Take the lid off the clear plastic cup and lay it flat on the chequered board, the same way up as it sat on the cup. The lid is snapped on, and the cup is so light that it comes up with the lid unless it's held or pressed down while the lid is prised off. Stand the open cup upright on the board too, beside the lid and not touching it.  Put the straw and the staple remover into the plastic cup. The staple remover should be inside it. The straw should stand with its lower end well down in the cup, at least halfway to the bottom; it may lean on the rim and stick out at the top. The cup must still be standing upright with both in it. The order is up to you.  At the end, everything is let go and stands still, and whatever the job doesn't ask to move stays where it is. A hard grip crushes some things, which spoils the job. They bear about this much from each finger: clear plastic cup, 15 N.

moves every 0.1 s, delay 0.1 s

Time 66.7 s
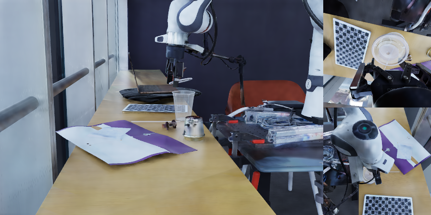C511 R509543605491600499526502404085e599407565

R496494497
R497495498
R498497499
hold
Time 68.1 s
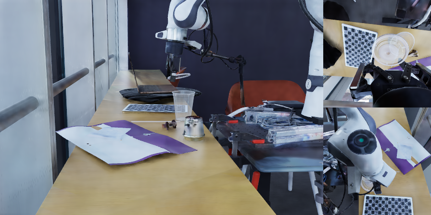C511 R507539618488599498516500401085e599409569

R485511552500509501490
R485510552500509501490
R485510553501510501490
R485511554501510502490
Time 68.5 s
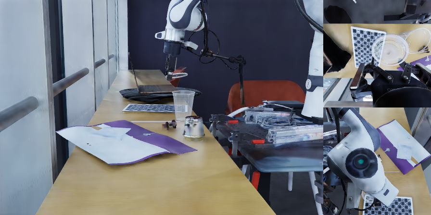C511 R505539632486599499506500400085e596413575

R485511553501510501490
R486519551500511501490
R486526549500513502490
R488526537500511501490
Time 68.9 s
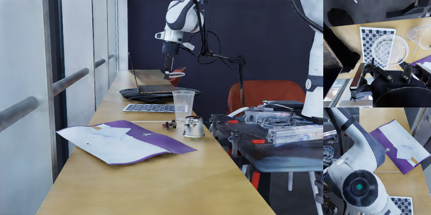C511 R502540647484599500498500400085e593418580

R489537528501512501490
R490545520501512501490
R490542515502511501490
R491548513502512502490
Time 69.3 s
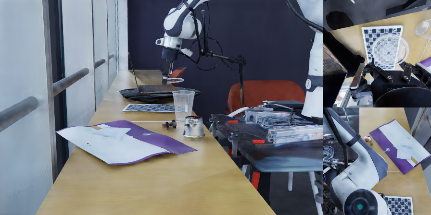C511 R501548653483598500488498401085e589425585

R492548511503512502490
R493547510503512502490
R494539509503509501490
R493534508503508501490
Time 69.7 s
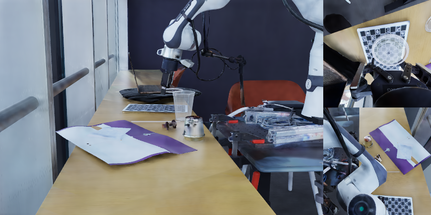C511 R501560654481598501480497402085e586431588

R492529507503506501490
R492526506503506501490
R493524506503505501490
R493519505503504501490
